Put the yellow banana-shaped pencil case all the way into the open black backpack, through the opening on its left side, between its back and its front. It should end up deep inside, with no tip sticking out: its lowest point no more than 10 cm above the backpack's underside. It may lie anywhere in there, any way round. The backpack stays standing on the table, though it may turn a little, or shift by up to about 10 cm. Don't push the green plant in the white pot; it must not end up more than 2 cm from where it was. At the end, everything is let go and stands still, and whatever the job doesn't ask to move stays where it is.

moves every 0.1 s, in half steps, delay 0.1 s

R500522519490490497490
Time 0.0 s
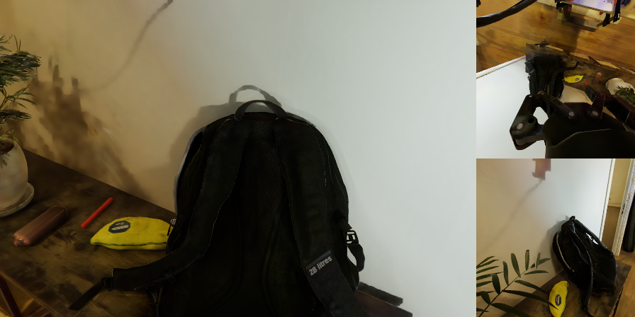C528 R448490320521597511405518526088e381425205

R503544539483480493490
R503550545481478492493
R507560561476474489491
R511560568474470488490
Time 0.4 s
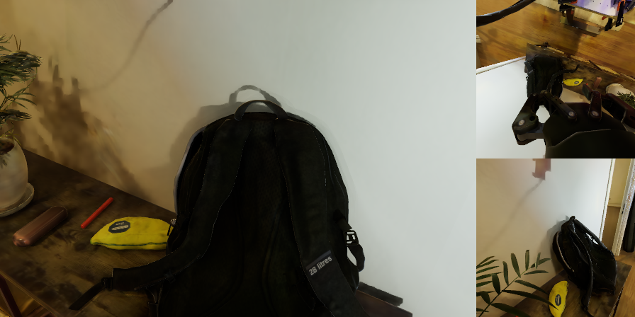C528 R447498323523597505404521517078e384423210

R512548564478472489490
R514550571476470489487
R515552576476468489491
R512542569478472489493
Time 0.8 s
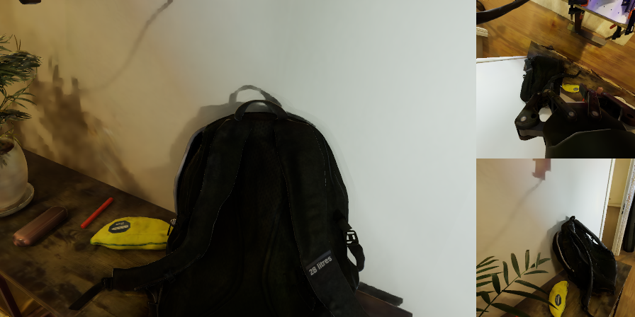C528 R447507330527596497404528502058e388420222

R511548572476470490490
R512552577476468489490
R512544569478472491493
R513552573478470491491
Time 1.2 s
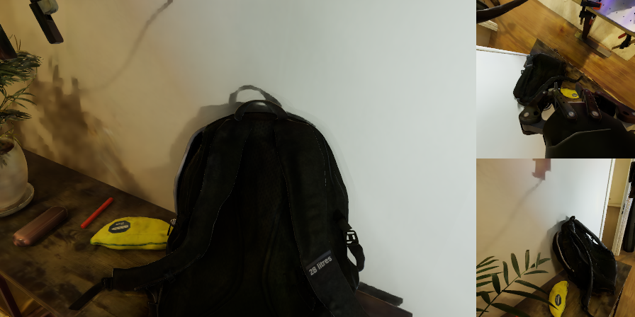C528 R448515338533594489406531486048e393419234

R512554577476468490490
R512546571478472491490
R511552574476470490487
R510554576474470490491
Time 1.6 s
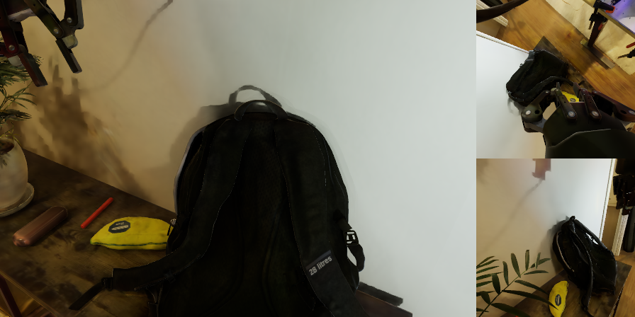C528 R448524346539591484411533470036e398420247

R511546566478474491493
R511550568474472490490
R512552571472470489490
R510542562474474490490
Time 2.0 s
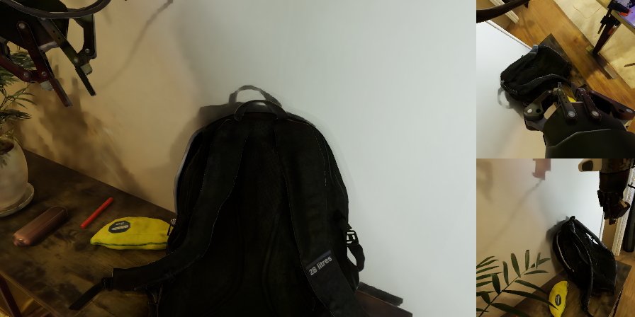C528 R449533354545587481417533454021e402424260

R509548566472474489488
R512552569470470489490
R511540560474476490493
R512548564472474489491
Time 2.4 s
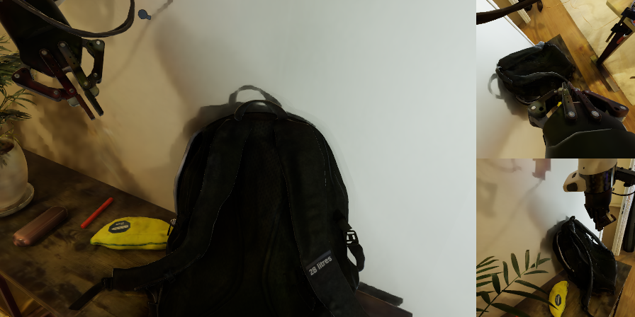C528 R450542362552582477426530440009e405430272

R515552567471470487491
R514538557476476489491
R515546559474474488500
R519550562471470487500
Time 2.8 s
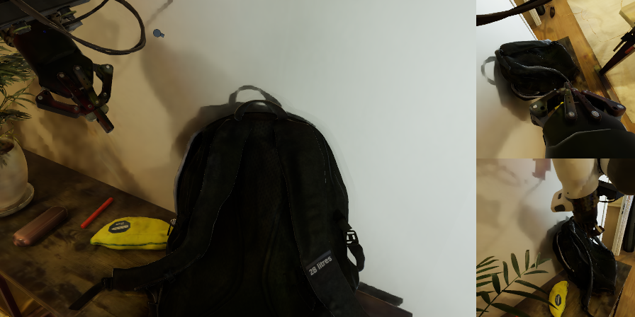C528 R451550368559576475436526428000e407437283

R523556568467464486500
R524564572463462484500
R526566571463462484500
R529566570462464482500
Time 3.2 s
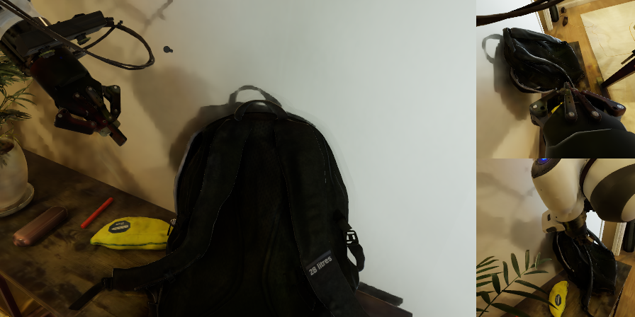C528 R453560376569569475453516414000e407446292

R523542553472474487500
R522536551474476488500
R523528547476476489500
R524524545477476487500
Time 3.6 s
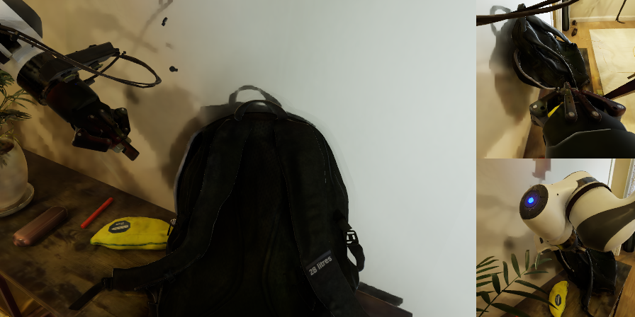C528 R455569381575562477466507406000e407456300

R519514535483484488500
R515514532485486489500
R513510531486488491500
R514508529486488491500
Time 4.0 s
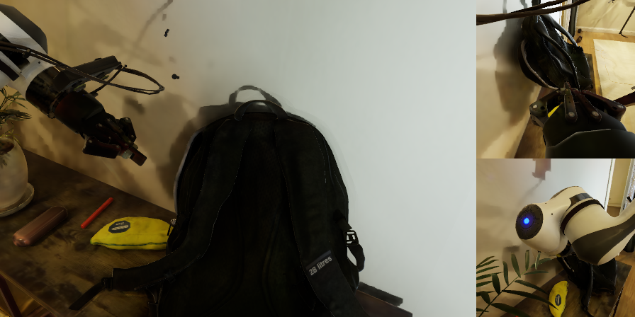C528 R457573385579558479474501404000e406461303

R513506527488488492500
R513506525488490492500
R511504524490490493500
R511504524490490491500
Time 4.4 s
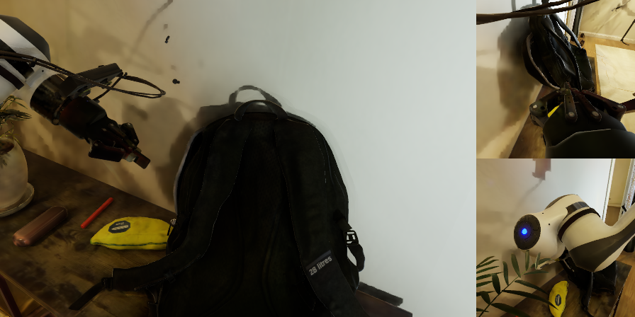C528 R458575387581556480479496402000e405465305

R511502524490490491500
R509498519492494493500
R507494517495496494500
R508490515497498495500
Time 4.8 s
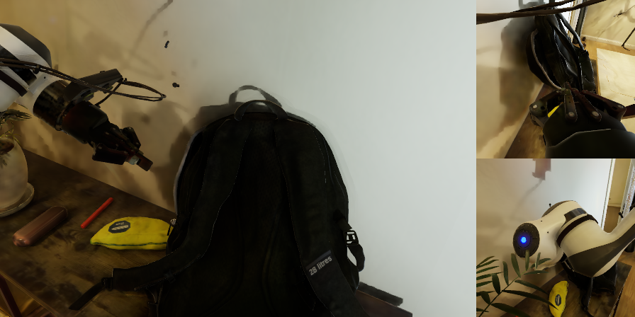C528 R458577388582554481482494402000e405467306

R507486512497498495500
R507488511497498495500
R507488511497498495500
R505490510
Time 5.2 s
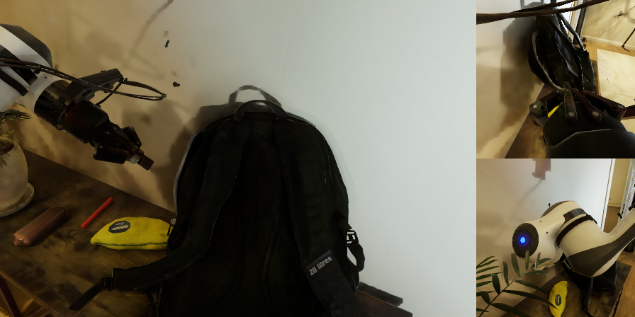C528 R459576389583553481482494402000e405467306

R502494507
R501498504
hold
hold
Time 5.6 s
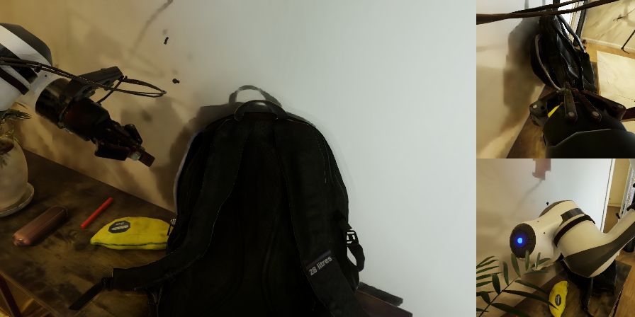C528 R459576390583552481482493402000e404468307

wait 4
R513510500
R527522500
R539532502
R547540504
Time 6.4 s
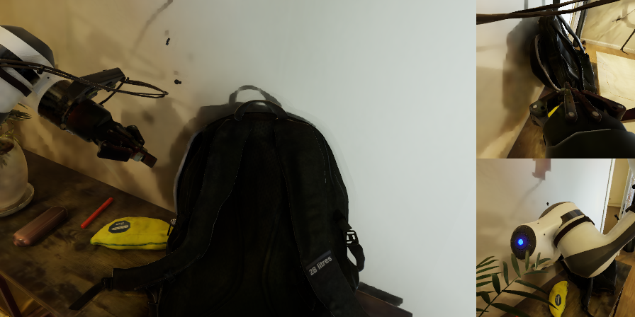C528 R462577389584550481482493402000e405469307

R550546509
R548550513503498505500
R546542514503498505500
R542536513502498507500
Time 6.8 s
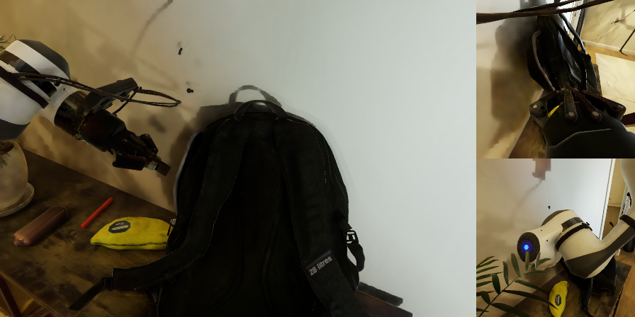C528 R469581389585549480481492402000e407473308

R530528518502498507500
R519522520504498507500
R508522528505498506500
R500526534505498506500
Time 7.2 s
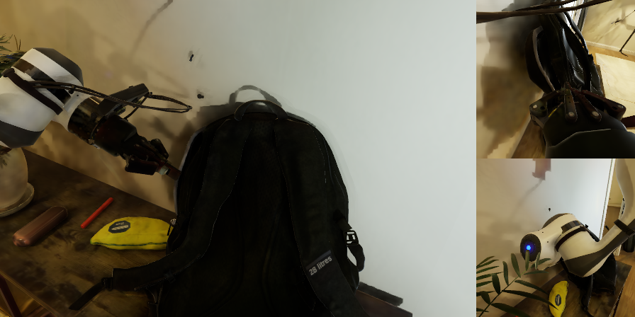C528 R472583390584550480481492402000e408477309

R497530539503498505500
R493532542503498505500
R497530537503498505500
R501526530
